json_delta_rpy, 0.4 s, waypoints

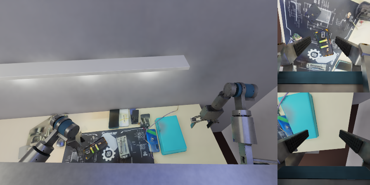R 414 -387 192, -1 -1 -100, 1 -100 1, 92. L 311 330 95, 0 0 -100, 93 37 0, 76. Base. Camera 55 0 958, 64 -1 -77, 1 -100 2

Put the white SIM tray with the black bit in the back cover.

{"right": {"rotation": {"roll": -0.1, "pitch": 0.1, "yaw": 0.0}}, "left": {"position": {"x": 1.5, "y": 0.4, "z": 7.2}, "rotation": {"roll": 0.0, "pitch": -0.1, "yaw": 0.0}, "grip": 1.00}}
